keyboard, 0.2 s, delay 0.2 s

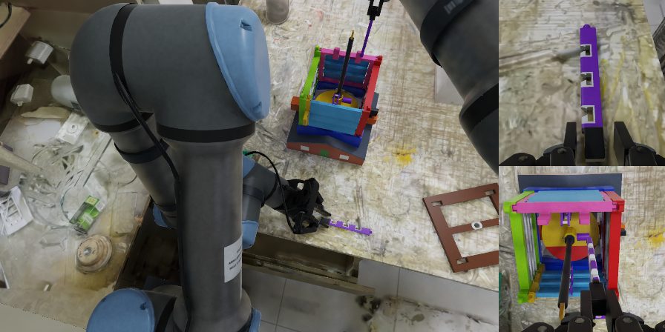R 183 484 533, -4 99 -14, 95 0 -31, 11. L 87 865 213, 66 72 -21, -30 0 -96, 28. Camera 885, -12 91 40, 99 13 0

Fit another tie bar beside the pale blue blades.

R> x11 L> d1 w1 x7
